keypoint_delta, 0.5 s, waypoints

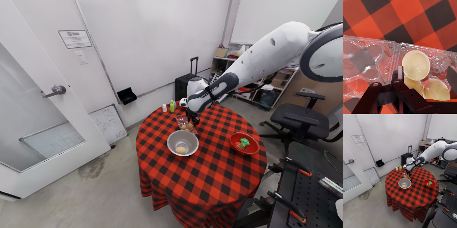R 121 570 582, 0 100 1, 45 1 -89, 62. Camera 643, -3 63 78, 100 5 0

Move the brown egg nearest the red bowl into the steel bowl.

R495527507502500495498500503
